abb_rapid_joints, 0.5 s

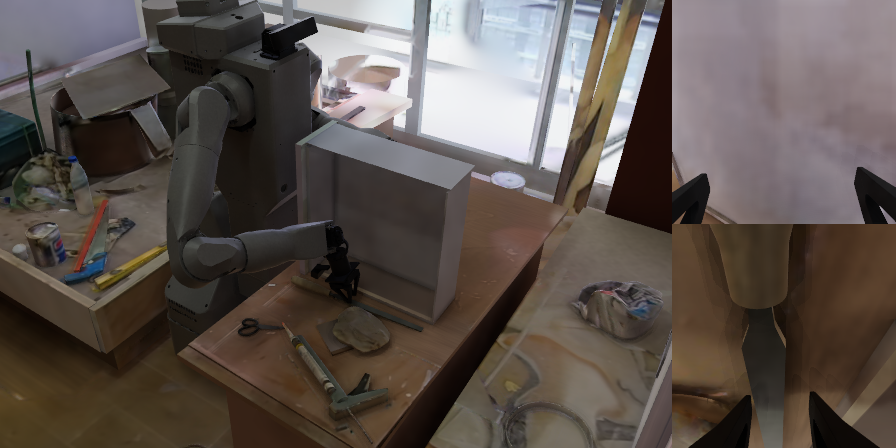R joints -44 -48 89 116 69 14 67, 400 -88 26, 33 4 -94, -10 99 1, 35. L joints -33 32 10 -127 30 6 50, 366 177 261, 48 -88 -4, -88 -48 0, 89. Camera 1199 -1331 1299, -47 68 -56, 82 57 0
T_ROB_R: MoveAbsJ [-43.9,-48.3,89.5,116.3,69.1,13.7,67.0], vmax, fine, tool0;
T_ROB_R: g_MoveTo 34.7;
T_ROB_L: MoveAbsJ [-32.7,31.7,10.2,-127.3,30.0,5.7,50.2], vmax, fine, tool0;
T_ROB_L: g_MoveTo 89.0;

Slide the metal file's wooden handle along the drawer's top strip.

T_ROB_R: MoveAbsJ [-47.6,-51.8,86.3,123.6,63.0,15.8,72.8], vmax, fine, tool0;
T_ROB_R: g_MoveTo 80.6;
T_ROB_L: g_MoveTo 89.9;
